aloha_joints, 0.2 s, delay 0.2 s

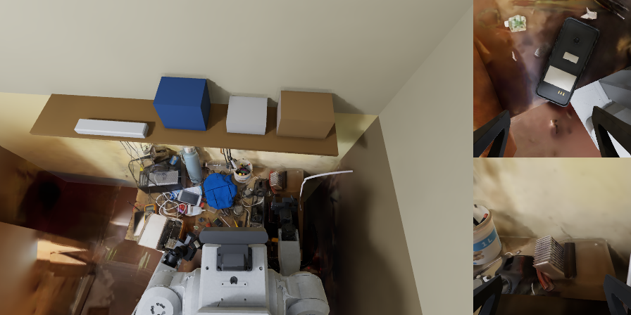R joints 31 -2 -3 127 -3 -26 0, 445 -246 228, 94 -1 -35, -1 -100 0, 89. L joints -54 29 4 -131 0 49 20, 200 271 87, 35 -18 -92, -50 -87 -2, 73. Camera 56 -22 1477, 45 2 -89, 1 -100 -2
[-0.943, 0.506, 0.072, -2.288, 0.001, 0.861, 0.354, 0.81, 0.544, -0.043, -0.058, 2.214, -0.060, -0.452, 0.006, 0.99]

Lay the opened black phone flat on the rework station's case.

[-0.950, 0.506, 0.066, -2.284, -0.022, 0.865, 0.373, 0.82, 0.544, -0.043, -0.058, 2.214, -0.060, -0.452, 0.006, 0.99]
